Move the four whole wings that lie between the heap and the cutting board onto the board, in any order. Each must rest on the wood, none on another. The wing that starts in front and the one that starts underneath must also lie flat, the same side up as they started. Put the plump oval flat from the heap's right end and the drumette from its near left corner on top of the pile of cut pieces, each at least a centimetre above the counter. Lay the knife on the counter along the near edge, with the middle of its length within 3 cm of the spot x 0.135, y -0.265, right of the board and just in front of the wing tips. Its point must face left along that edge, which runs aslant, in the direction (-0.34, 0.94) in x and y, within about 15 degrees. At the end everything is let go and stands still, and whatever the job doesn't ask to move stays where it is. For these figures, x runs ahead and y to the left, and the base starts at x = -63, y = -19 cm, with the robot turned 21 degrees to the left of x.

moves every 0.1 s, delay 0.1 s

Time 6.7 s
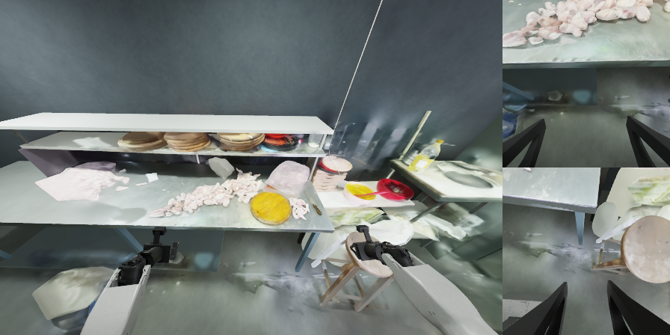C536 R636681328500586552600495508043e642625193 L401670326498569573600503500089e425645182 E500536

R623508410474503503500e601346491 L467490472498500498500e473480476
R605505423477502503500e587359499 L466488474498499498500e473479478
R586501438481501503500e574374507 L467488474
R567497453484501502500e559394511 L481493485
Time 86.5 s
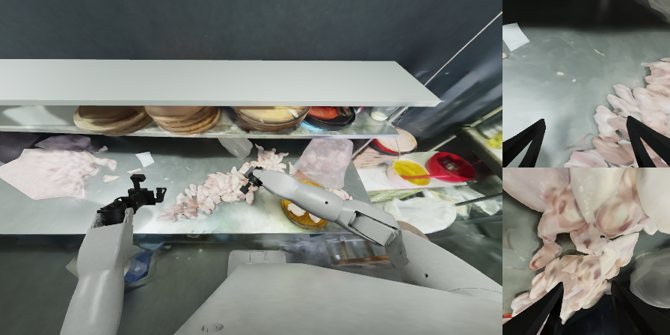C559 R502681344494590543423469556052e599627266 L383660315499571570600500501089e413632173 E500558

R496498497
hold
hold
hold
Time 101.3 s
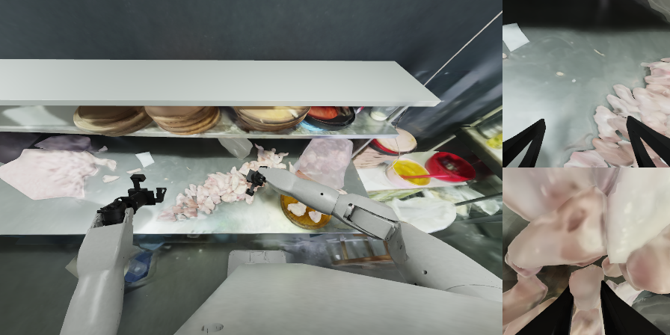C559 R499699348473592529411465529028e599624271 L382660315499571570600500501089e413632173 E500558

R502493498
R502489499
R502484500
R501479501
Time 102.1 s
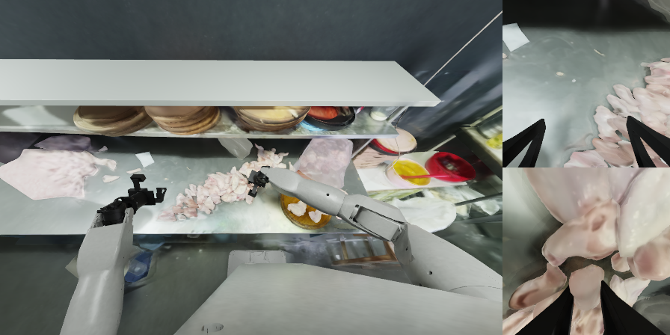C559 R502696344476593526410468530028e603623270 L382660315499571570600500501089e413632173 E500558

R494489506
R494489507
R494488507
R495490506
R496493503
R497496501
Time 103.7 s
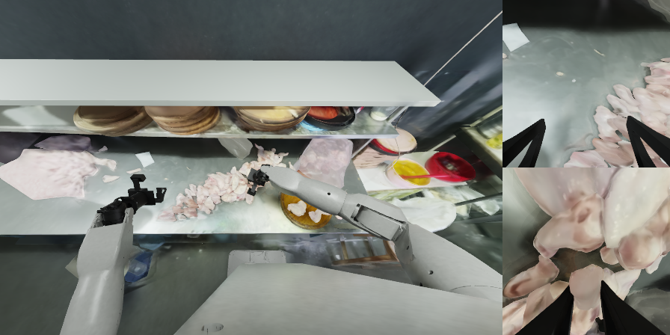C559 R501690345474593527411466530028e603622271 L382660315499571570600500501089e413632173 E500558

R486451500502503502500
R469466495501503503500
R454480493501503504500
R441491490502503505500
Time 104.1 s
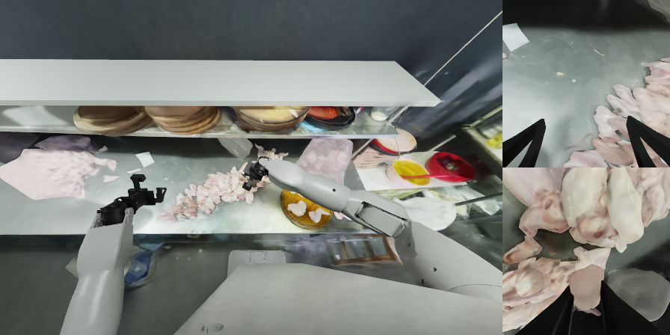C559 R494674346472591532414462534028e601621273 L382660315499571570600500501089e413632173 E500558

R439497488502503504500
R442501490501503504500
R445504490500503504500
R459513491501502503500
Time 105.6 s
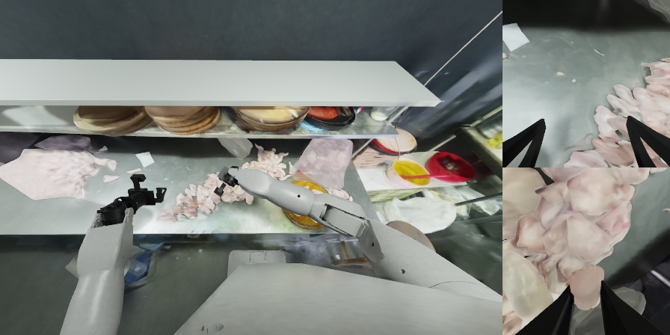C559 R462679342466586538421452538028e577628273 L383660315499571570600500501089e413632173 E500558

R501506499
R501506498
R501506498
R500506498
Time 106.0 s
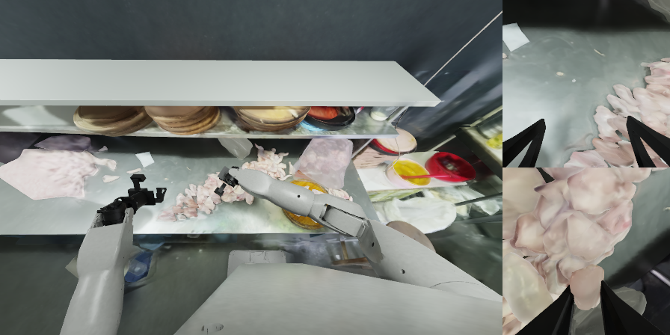C559 R462679342466586538421452538028e577628273 L383660315499571570600500501089e413632173 E500558

R500500500
R500500500
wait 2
R501502499500500500514
R501502499500500500509
R501501500500500500505
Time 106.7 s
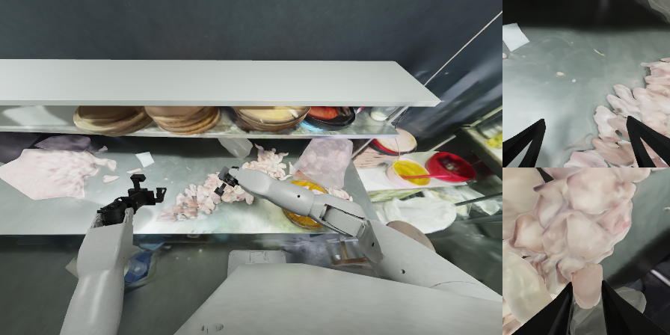C559 R462679342466586538421452538034e577628273 L383660315499571570600500501089e413632173 E500558

hold
hold
hold
R500499499500500500511
R500499499500500500511
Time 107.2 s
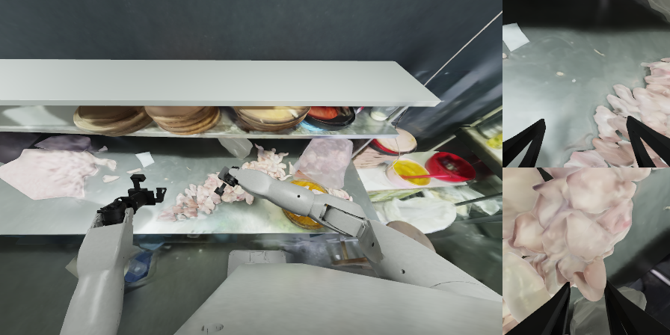C559 R462680342466586538421452538041e577628273 L383660315499571570600500501089e413632173 E500558

R499499499500500500507
hold
hold
hold
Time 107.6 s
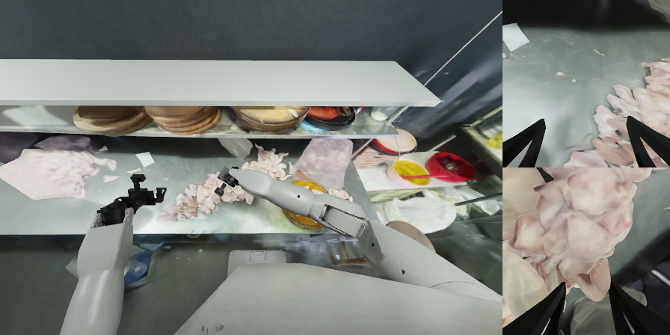C559 R462680342466586538421452538047e577628273 L383660315499571570600500501089e413632173 E500558

R501496499
R502494498
R503492497
R505490497
R508481493
R511474490
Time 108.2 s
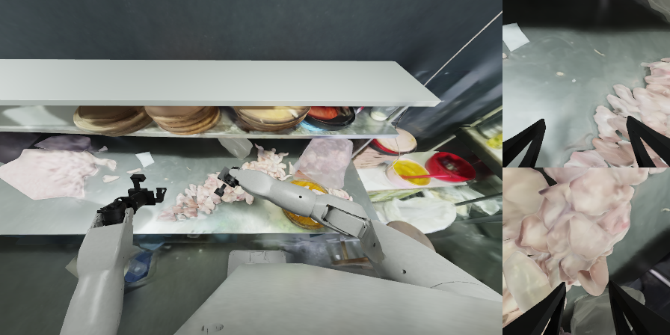C559 R464677340466586538421452538047e580628273 L382660315499571570600500501089e413632173 E500558

R513465485
R516462481
R515465479
R513469481
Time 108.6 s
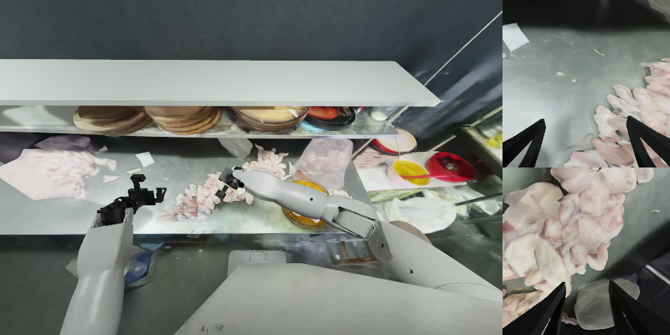C559 R468664331466586538421452538047e586627272 L382660315499571570600500501089e413632173 E500558

R508482489
R504492498
R502498502
R501498502
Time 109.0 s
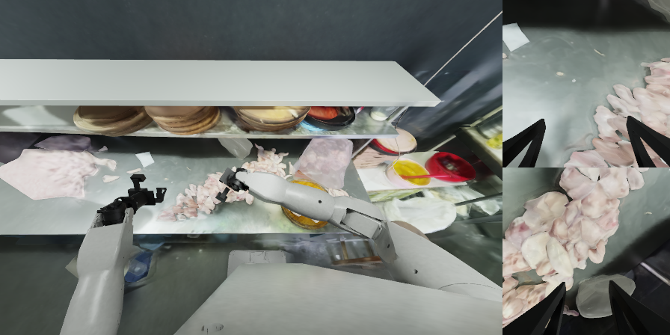C559 R470660328466586538421452537047e590626272 L382660315499571570600500501089e413632173 E500558

R501498502
R501498502
R501497501
R501498501
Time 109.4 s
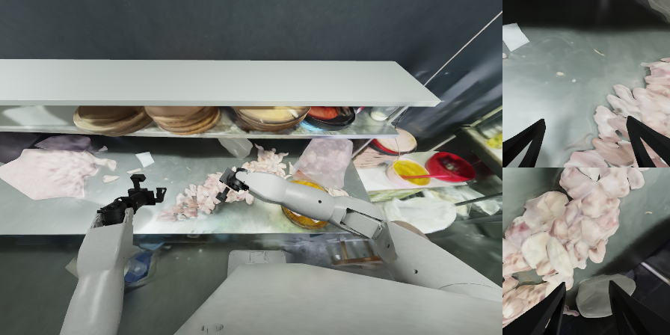C559 R470660328466586538421452538047e590626272 L382660315499571570600500501089e413632173 E500558

R501498501
R500498501
R500498501
R500498500
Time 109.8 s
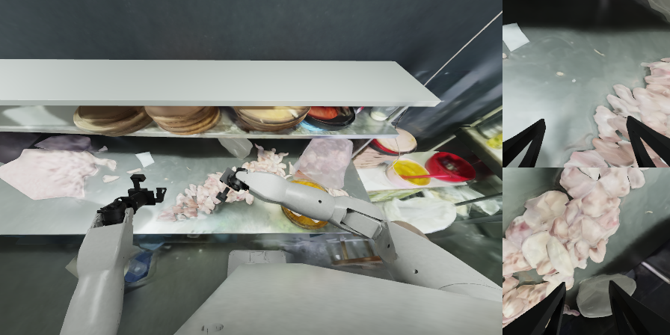C559 R470660328466586538421452538047e590626272 L382660315499571570600500501089e413632173 E500558

hold
hold
hold
hold
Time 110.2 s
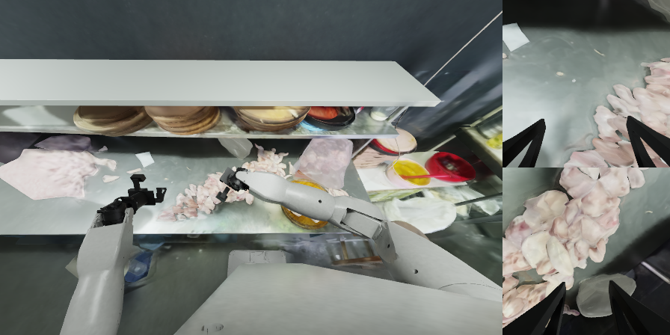C559 R470659328466586538421452538047e590626272 L382660315499571570600500501089e413632173 E500558

hold
hold
hold
hold
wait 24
done
